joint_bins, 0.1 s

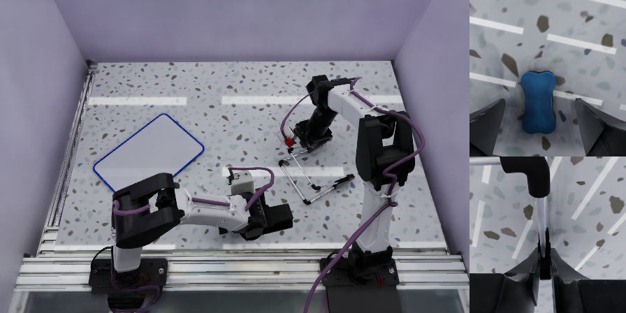R joints 12 119 90 -64 -13 -104, 378 -219 40, -10 22 -97, 90 43 0, 13. L joints -77 108 65 -47 -39 -90, 152 9 24, 62 15 -77, 23 -97 0, 82. Camera -185 28 969, 49 0 -87, 0 -100 0

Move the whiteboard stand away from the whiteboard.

128 128 127 128 128 128 0 128 128 128 128 128 128 237
